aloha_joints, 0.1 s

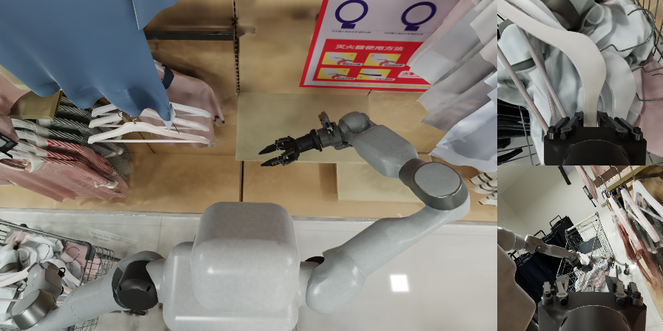R joints 59 38 -121 91 103 -3 -75, 385 -76 290, -28 93 -25, 84 10 -53, 64. L joints 99 -28 -23 -48 -104 23 -14, -13 806 -219, -7 38 -92, 84 -47 -26, 24. Camera -9 -47 1312, 34 2 -94, 2 -100 -1
[1.732, -0.492, -0.404, -0.836, -1.811, 0.402, -0.247, 0.27, 1.038, 0.656, -2.104, 1.596, 1.804, -0.048, -1.318, 0.72]

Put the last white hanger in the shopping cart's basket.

[1.728, -0.494, -0.401, -0.833, -1.809, 0.400, -0.246, 0.00, 1.038, 0.656, -2.104, 1.596, 1.804, -0.048, -1.318, 0.73]
